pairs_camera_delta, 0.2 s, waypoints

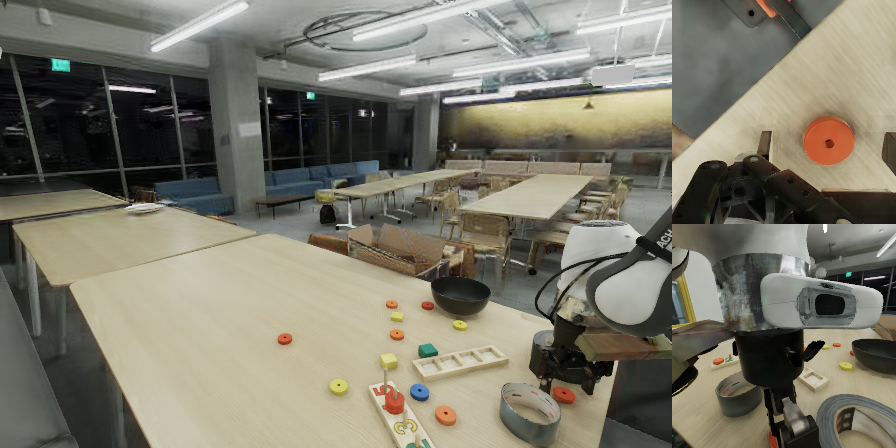R 450 330 639, 2 97 25, -100 2 -3, 78. Camera 500, -2 -97 -25

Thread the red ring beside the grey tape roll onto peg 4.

position x=-1 y=-1 z=-1 rotation rx=+0.3 ry=+0.3 rz=+0.2 grip=-1
